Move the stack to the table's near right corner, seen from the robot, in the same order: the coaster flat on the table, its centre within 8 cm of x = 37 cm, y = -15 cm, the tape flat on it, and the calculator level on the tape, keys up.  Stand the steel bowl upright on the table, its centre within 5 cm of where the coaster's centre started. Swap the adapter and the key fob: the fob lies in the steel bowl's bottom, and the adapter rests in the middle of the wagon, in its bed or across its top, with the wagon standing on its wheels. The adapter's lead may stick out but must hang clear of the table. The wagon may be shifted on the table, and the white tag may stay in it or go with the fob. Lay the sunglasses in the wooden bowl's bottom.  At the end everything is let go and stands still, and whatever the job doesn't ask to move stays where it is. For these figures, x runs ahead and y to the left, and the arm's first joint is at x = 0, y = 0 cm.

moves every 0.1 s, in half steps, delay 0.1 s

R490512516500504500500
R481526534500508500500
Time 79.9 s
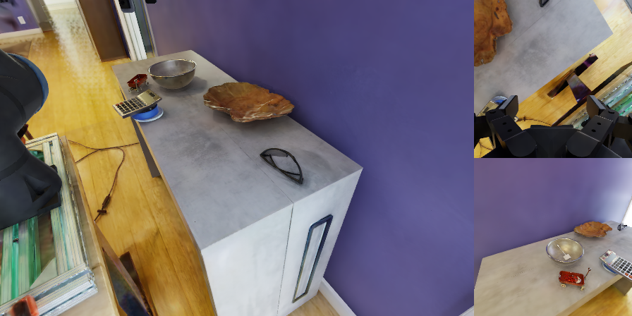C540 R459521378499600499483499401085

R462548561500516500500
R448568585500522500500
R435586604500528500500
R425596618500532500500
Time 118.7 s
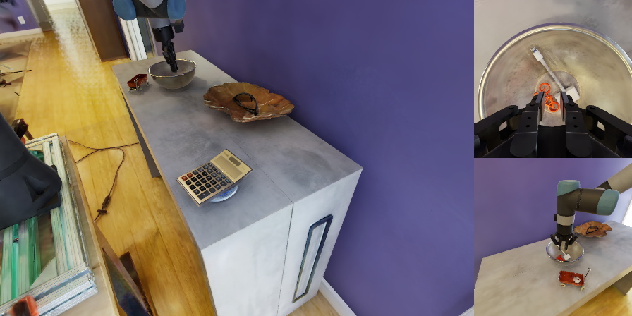C540 R437595508511599504517502402021

R524498485502390486500
R520498489502416490500
R514500492500442492500
R508500494500468496500
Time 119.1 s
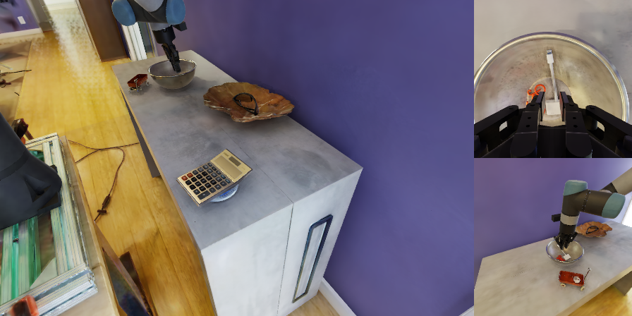C540 R440595506513599510555501417020

R504500498500484498500
R502500498500492500500
hold
hold
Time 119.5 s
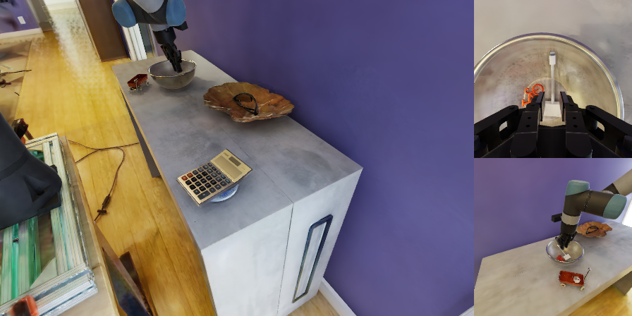C540 R440595506513599511561500421020

hold
R500518500
R500536500500498500500
R500546500
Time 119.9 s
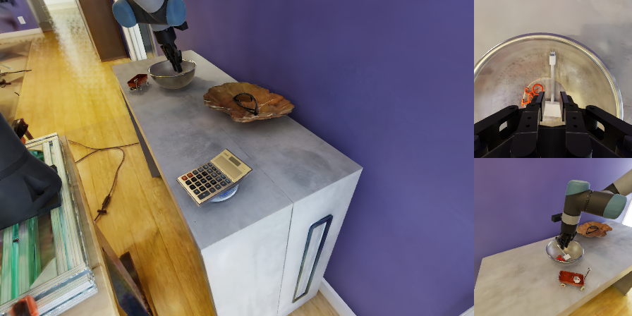C540 R440595506513598511562500421020

R500556498
R500558498
R498558498
R498546498
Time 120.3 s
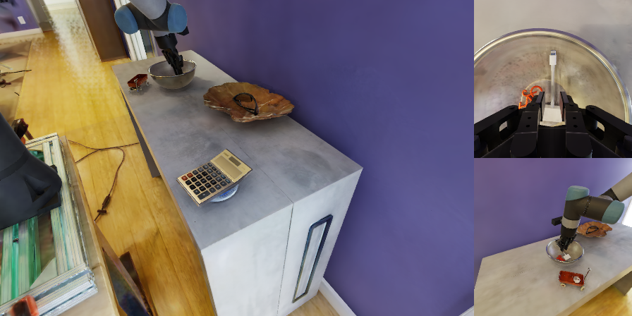C540 R440601506513598511562501422020

R498534498
R498524498
R498518498
R498512498
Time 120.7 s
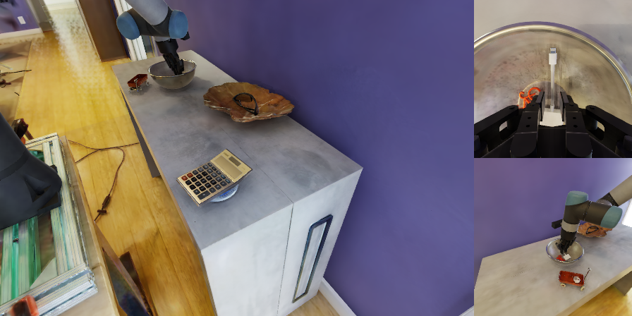C540 R440604506513598511562501422020

R498508498
hold
hold
hold
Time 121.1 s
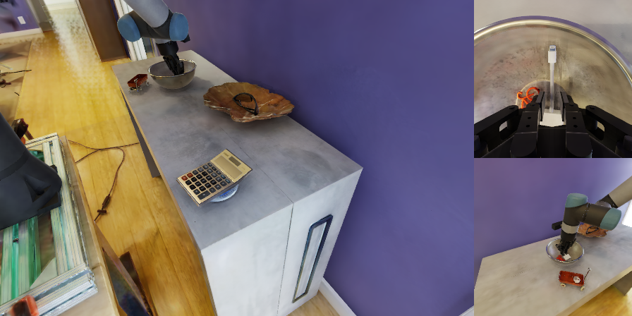C540 R440605506513599511562500422020

hold
hold
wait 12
R500500500500500500480
R500500500500500500480
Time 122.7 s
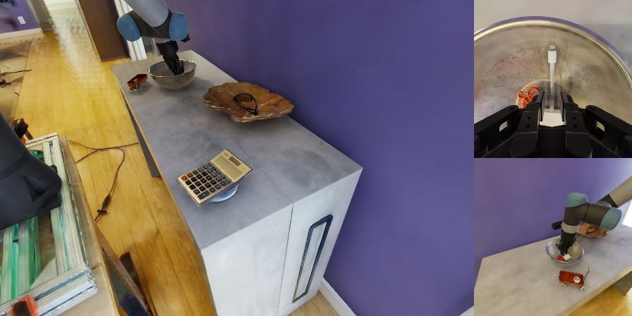C540 R440605506513599511562500422020

R500500500500500500480
hold
R500500500500500500489
hold
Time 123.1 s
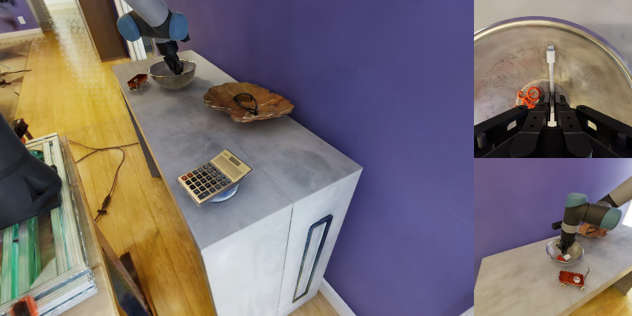C540 R440605506513599511562500422005

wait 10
R500478500
R500454500
R498426500500494500496
R496406500500490500496
R474386499498472502496
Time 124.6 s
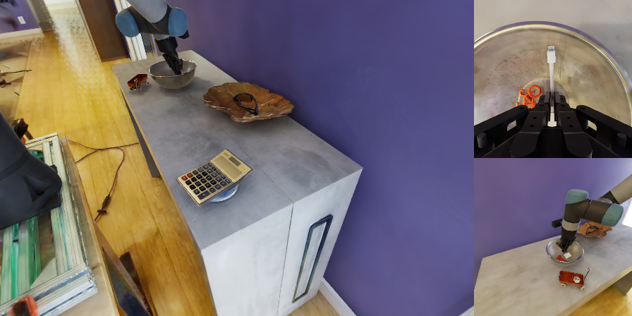C540 R440599505513599511563500422005

R454372499496456504496
R414394496494440506496
R378418493492430506496
R350448490490426506496
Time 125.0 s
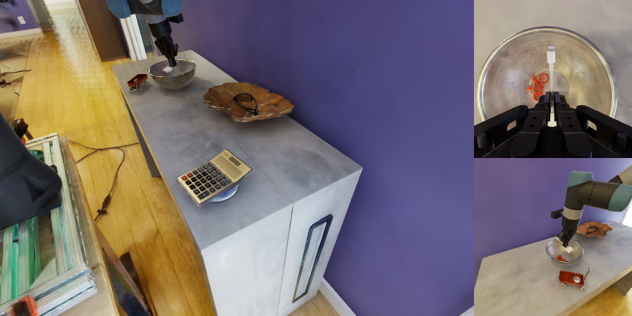C540 R433586505509599511577499436005

R332470487490424506496
R324488485490422506496
R322500483490422506496
R348520486490432506496
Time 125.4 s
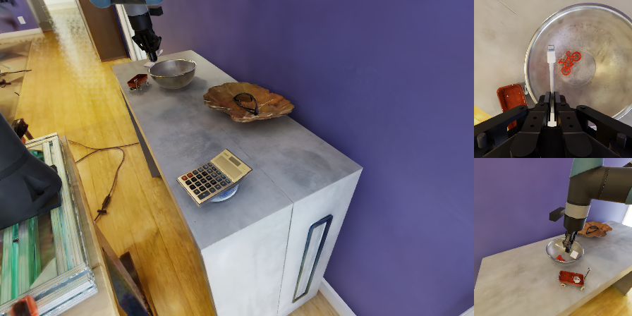C540 R416582504505600509591499460005

R374538487492442504496
R416534492494460504496
R448530495496476502496
R472522495498488502496
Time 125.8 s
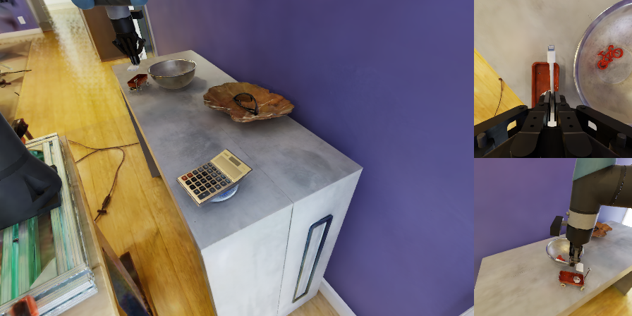C540 R399585502501600506599500485005

R486516498498494502496
R492512498
R496510500
R498508500
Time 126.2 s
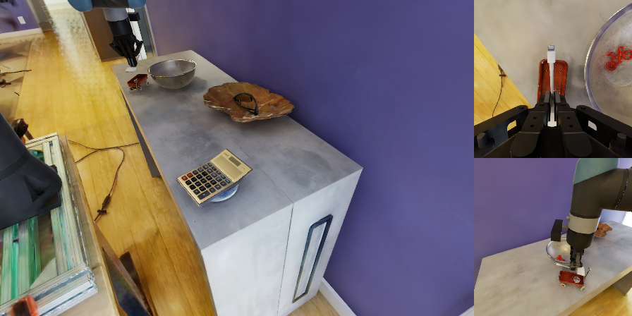C540 R398586502501600506599500488005

R500506500
hold
hold
hold
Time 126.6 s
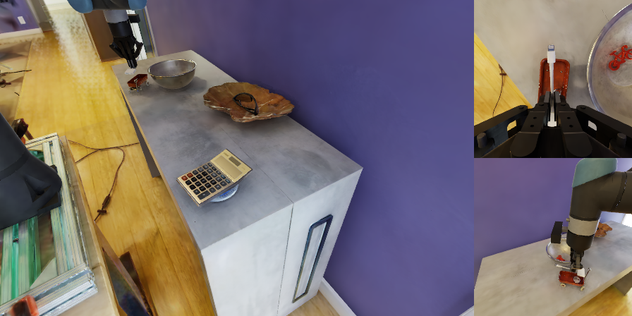C540 R397587502500600505599501488005

R502496502
R502496502
R502496500
hold
R502518502500502500496
R502538504500504500496
R500548506
R500554504
R500552502
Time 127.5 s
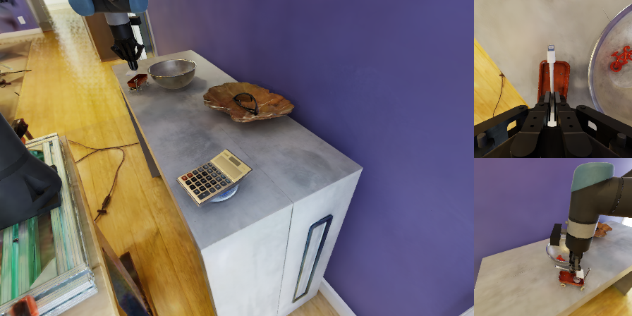C540 R397591503500600505599501487005

R500548500
R498546498
R498544496
R498534496
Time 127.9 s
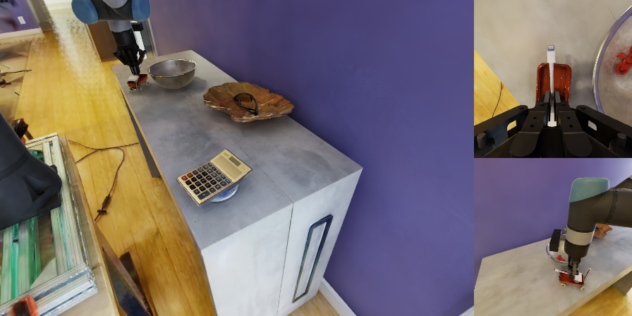C540 R398596503500600505599501486005

R498526496
R498516496
R498512496
R498508496
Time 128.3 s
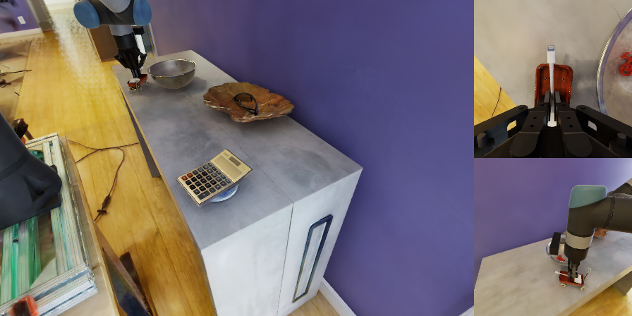C540 R398598503500600505599501486005

R498508496
R498506496
R498504496
R498502498
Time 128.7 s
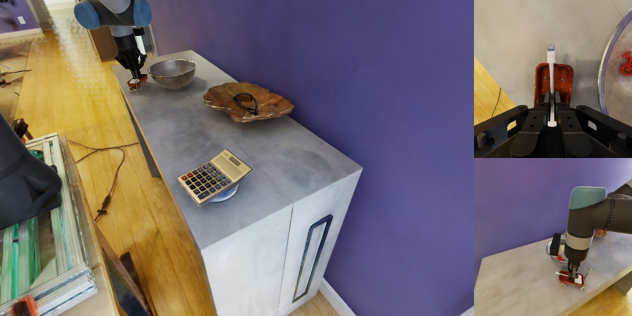C540 R398599503500600505599501486005

hold
hold
hold
R500500500500500498514
R500500500500500498509
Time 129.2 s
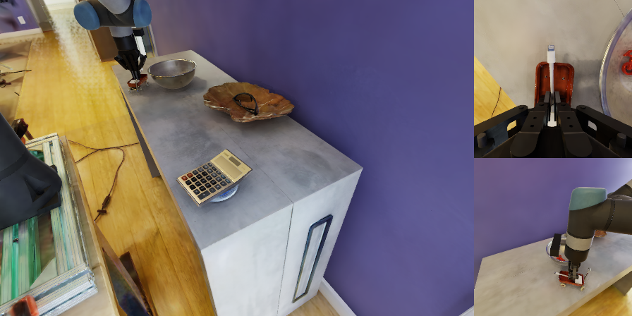C540 R397599502500600505599500486005

R500500500500500500509
R500500500500500500509
hold
hold
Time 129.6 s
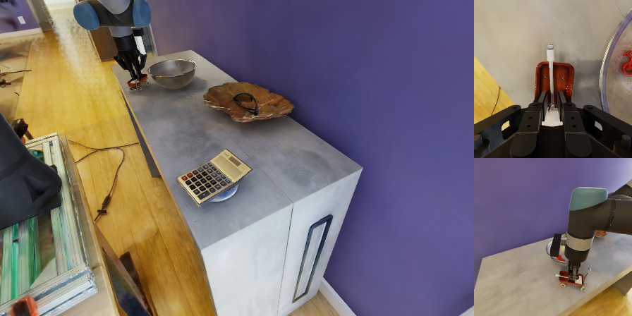C540 R397599502501600505599500486013

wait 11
R502490500
R502480500
R502464500
R504446502
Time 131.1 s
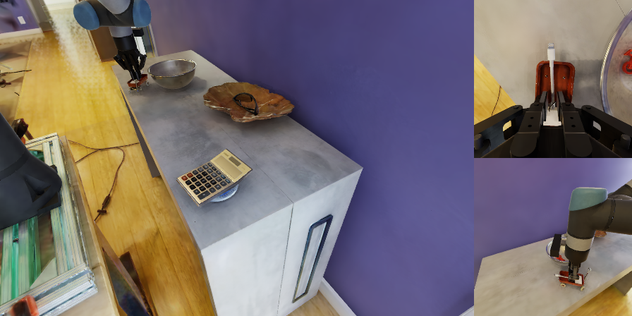C540 R397599502500600504599500486013

R512422504502502504500
R522400505504504508500
R564402502504508516517
R602410497503512522517
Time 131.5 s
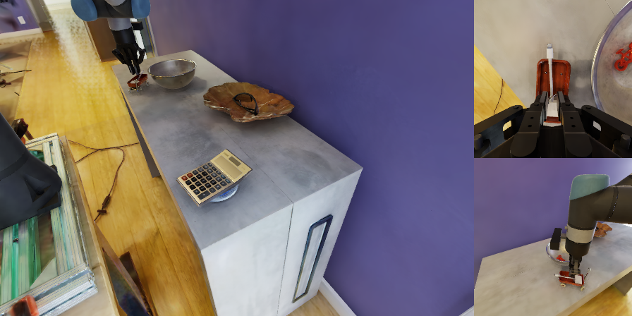C540 R399591502498600504599503485013

R640434494505512524517
R664454490505514526517
R680470489505514526508
R688480489505514528500
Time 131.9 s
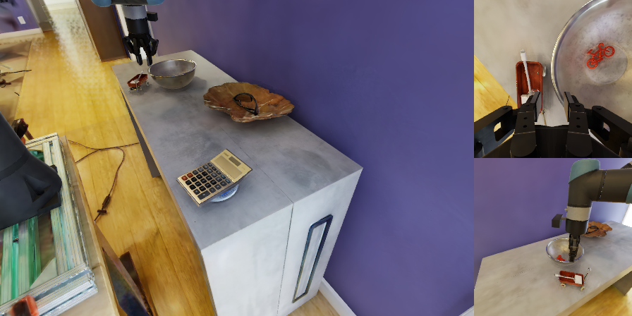C540 R415584501487599505597513480030

R690486489505512528500
R692492487505512528500
R692496487505512528500
R690496485505512526500
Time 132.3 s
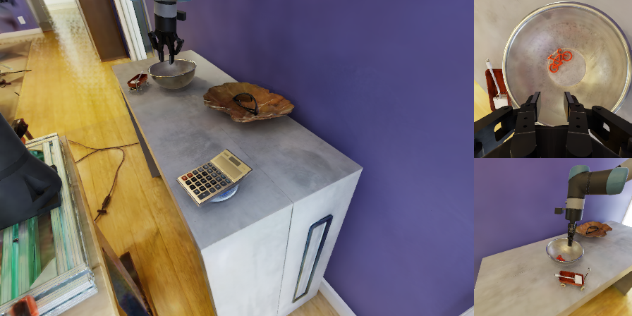C540 R438583499476597508594525476030

R658514490503512524500
R626532493503510520500
R578546500502506514500
R540554503502504508500
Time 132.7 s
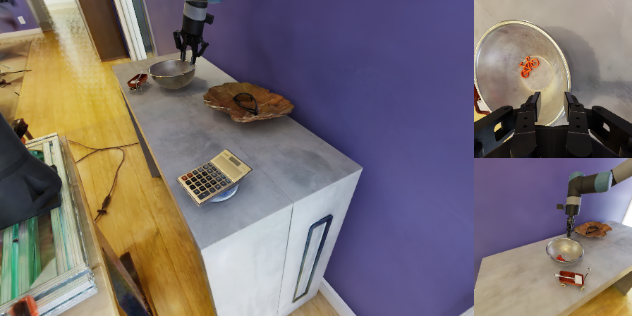C540 R456586498467594510589535472030

R512558506
R496558508
R494544508
R494530506
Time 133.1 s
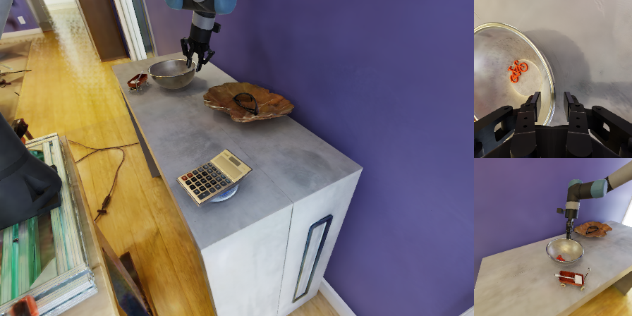C540 R458592498465593511589536471030

R494518504
R494508504
R496504502
R496502502
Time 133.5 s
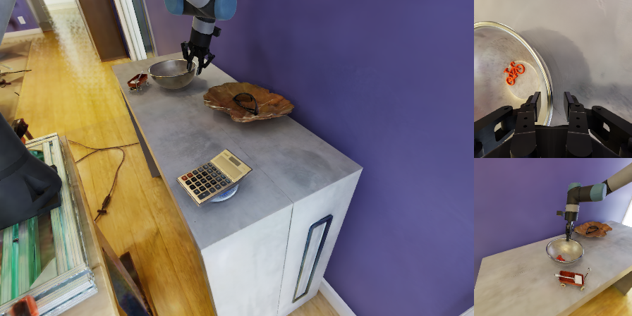C540 R457594498466593511589536471030

hold
hold
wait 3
R500498500500500500470
R500498500500500500470
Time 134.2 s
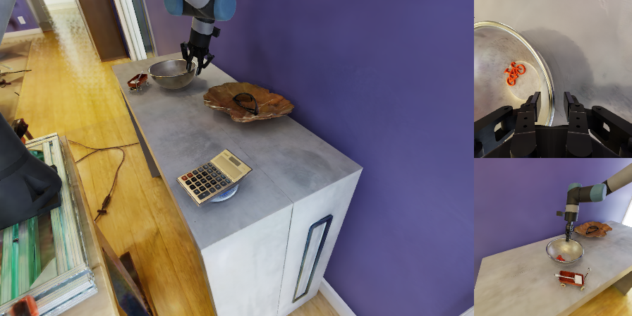C540 R457595499466593511589536471030

R500498500500500500470
hold
R500498500500500500479
R500498500500500500493
